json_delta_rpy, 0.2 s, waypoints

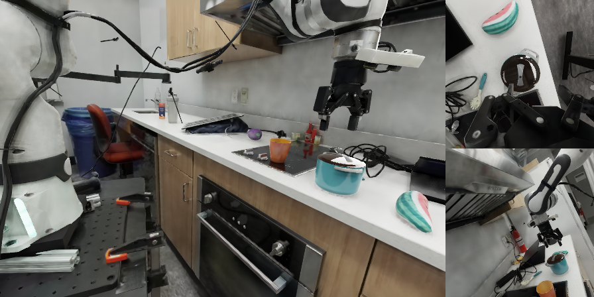R 661 -111 157, 0 -1 -100, -100 8 0, 88. Camera 200 -465 233, 37 89 -26, 93 -37 5

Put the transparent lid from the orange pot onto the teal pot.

{"arm": {"position": {"x": 0.0, "y": 1.9, "z": 2.0}, "rotation": {"roll": 0.6, "pitch": 0.4, "yaw": -0.2}}}
